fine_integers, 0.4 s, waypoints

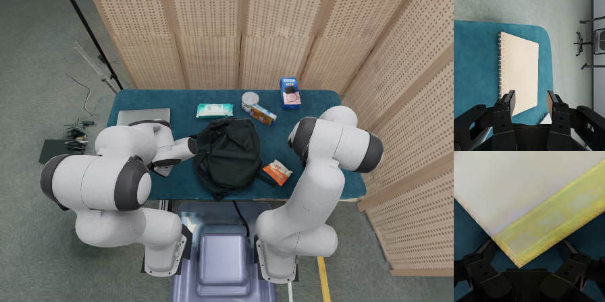R 431 -442 7, 0 -2 -100, -77 64 -1, 85. L 306 382 131, -1 80 -60, 13 60 79, 42. Camera -128 -40 1134, 46 3 -89, 5 -100 -1
43140,-44150,697,13292,-28350,183,8460,30580,38214,13143,-1740,-27506,-13657,4167

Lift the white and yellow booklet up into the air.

41091,-45215,323,13664,-28179,-149,8499,30621,38228,13184,-1700,-27522,-13615,4157
